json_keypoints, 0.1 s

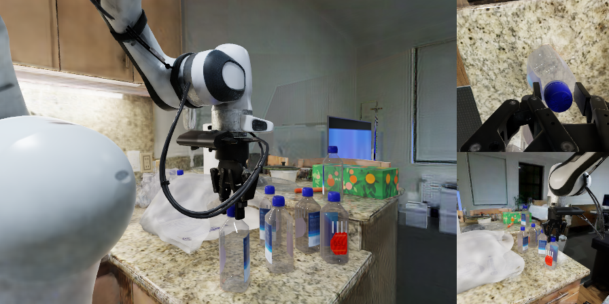R 379 44 52, -1 0 -100, 26 97 0, 41. Camera -57 -275 209, 80 60 -5, 60 -80 -2
{"arm": {"points": [380.2, 44.3, 172.0, 371.1, 14.7, 52.0, 387.1, 73.9, 51.9]}}

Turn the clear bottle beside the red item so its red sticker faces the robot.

{"arm": {"points": [383.0, 44.4, 169.0, 380.3, 34.2, 49.0, 385.9, 55.0, 49.0]}}
